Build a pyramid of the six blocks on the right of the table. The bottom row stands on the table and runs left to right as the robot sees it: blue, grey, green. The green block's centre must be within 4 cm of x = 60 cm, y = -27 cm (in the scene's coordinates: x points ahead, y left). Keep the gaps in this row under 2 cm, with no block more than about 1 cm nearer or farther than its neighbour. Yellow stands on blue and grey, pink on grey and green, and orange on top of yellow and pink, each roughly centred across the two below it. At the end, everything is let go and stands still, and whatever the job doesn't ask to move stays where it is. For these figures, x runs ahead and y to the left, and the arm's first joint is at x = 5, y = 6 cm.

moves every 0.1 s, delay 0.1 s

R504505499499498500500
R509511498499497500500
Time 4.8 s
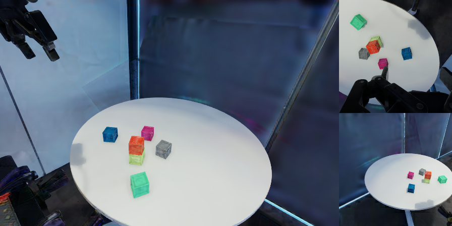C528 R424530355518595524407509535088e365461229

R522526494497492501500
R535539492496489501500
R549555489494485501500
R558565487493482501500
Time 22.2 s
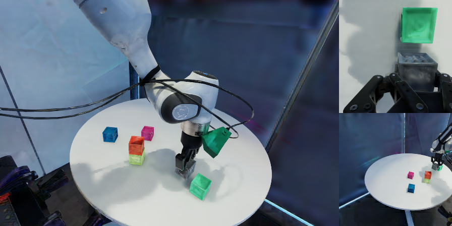C528 R528614352499600500440500420054e446475312

R496497497
R498500498
R500502500
R502503501
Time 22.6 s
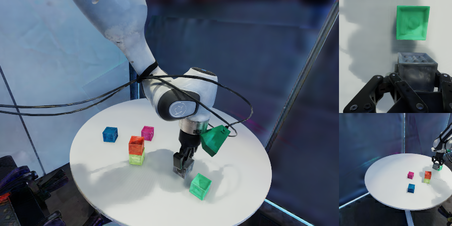C528 R526612351499600500441499419054e445473311

R503503502
R504502501
R503502501
R503502501
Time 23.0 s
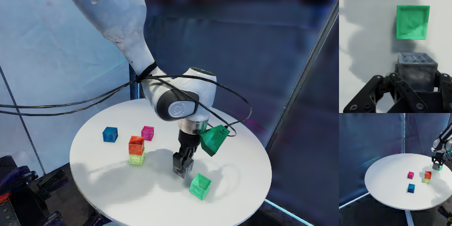C528 R527612351499600500441500419054e444473312

R502503501
R502503501
R502503501
R502502501
R502502501
R502501501
R502500502
R502500501
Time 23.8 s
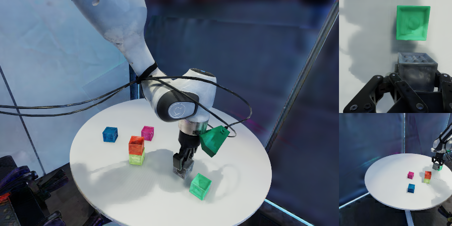C528 R527613351499600500441500419054e445473312

hold
hold
hold
hold
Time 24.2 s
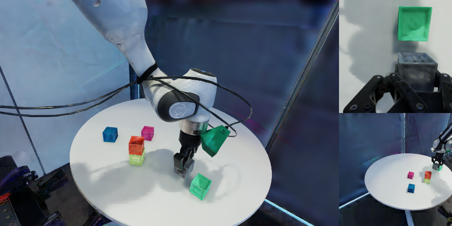C528 R527613351500600500441500419054e445474312

R503505498
R507511496
R508519495
R510525494
R508527496
R507526498
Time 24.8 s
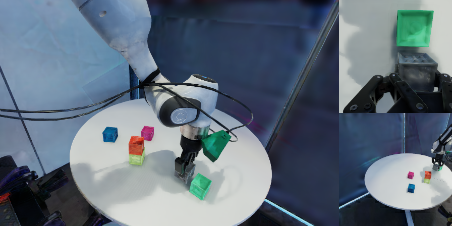C528 R529619349499600499440499420054e447477313

R505520501
R504514502
R503507503
R502503503
